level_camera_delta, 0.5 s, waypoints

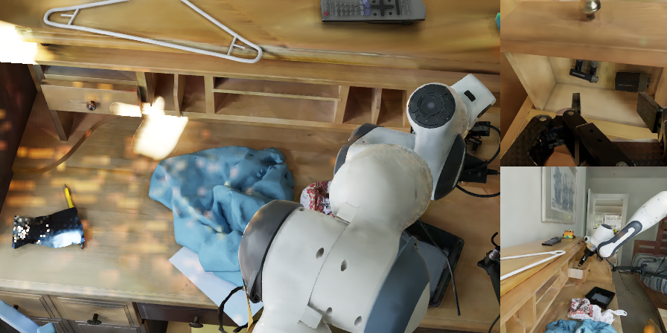R 398 1099 809, 38 81 44, -92 30 26, 55. Camera 1352, 0 83 56, 100 0 0

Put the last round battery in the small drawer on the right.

R453473445472455502499
